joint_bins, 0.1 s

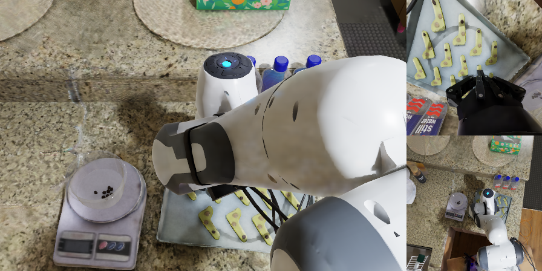R joints 5 8 -9 -138 3 146 -9, 496 -27 29, 0 0 -100, -7 100 0, 4. Camera 90 180 812, 55 -24 -80, -37 -93 2

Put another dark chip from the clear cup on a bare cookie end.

128 128 128 128 128 128 128 1
